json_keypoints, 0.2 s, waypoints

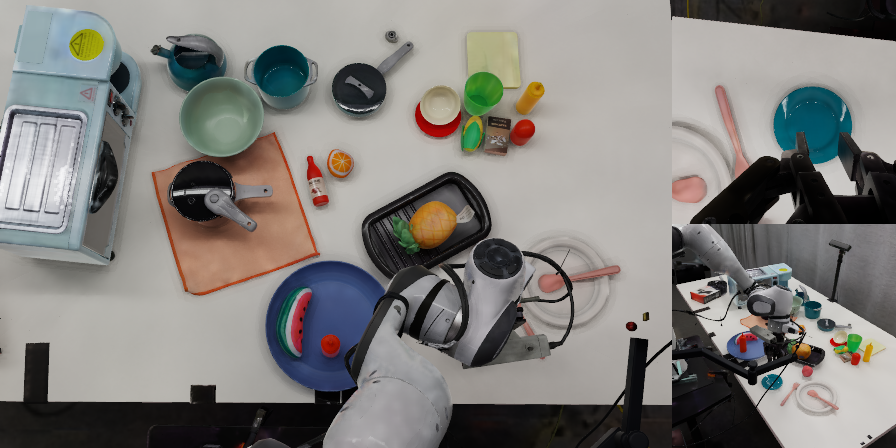R 373 -345 106, -26 -13 -96, -14 99 -9, 32. Camera 302 -82 1384, 21 1 -98, 2 -100 0
{"arm": {"points": [405.0, -329.1, 220.4, 377.1, -370.1, 108.1, 369.9, -319.2, 103.2]}}

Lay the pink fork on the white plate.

{"arm": {"points": [411.6, -352.1, 213.8, 383.5, -394.4, 102.0, 371.7, -344.2, 98.0]}}
